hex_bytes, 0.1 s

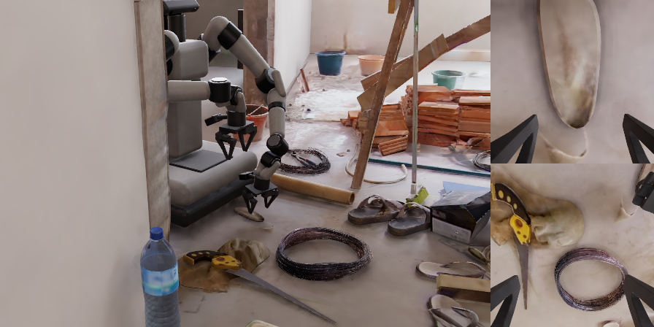R -26 534 1570, 0 100 1, 55 -1 83, 89. L 49 819 1774, -10 99 13, 79 -1 62, 75. Camera 866, 0 34 94, 100 0 0

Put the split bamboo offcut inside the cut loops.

80080080080080080002380B80383D80D80A7F2273
